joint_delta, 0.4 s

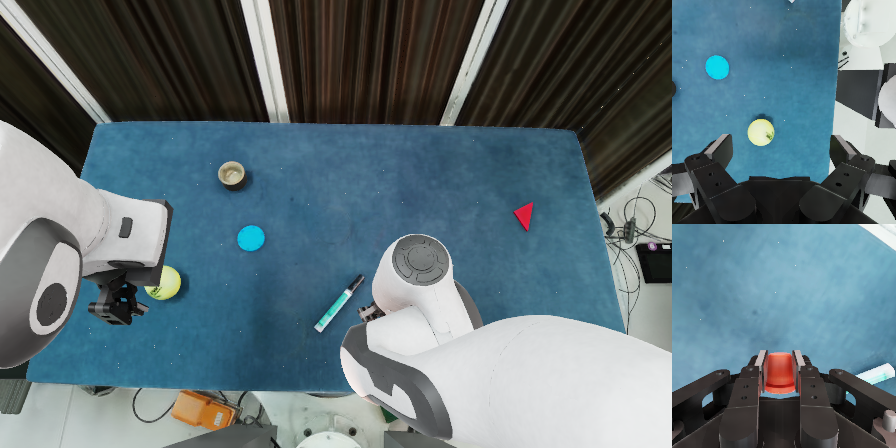R joints -12 2 34 -161 -2 163 129, 343 -107 65, 0 1 -100, -49 87 1, 22. L joints -1 -41 1 -153 0 112 44, 326 253 316, -1 -1 -100, -100 -1 1, 85. Camera 189 -17 897, 36 2 -93, 5 -100 0

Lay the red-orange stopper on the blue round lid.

R527508534593482411551478
